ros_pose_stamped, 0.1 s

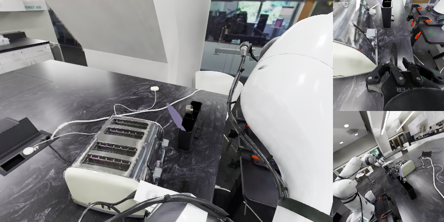R 410 422 68, -2 -73 -68, -100 3 0, 41. Camera 395 639 550, 21 -80 -56, -96 -28 4
pose: {position: {x: 0.4104, y: 0.4224, z: 0.0680}, orientation: {x: 0.639, y: -0.657, z: 0.279, w: 0.287}}
gripper: {position: 0.0412}

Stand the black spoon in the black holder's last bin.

pose: {position: {x: 0.4088, y: 0.4180, z: 0.0514}, orientation: {x: 0.638, y: -0.658, z: 0.279, w: 0.286}}
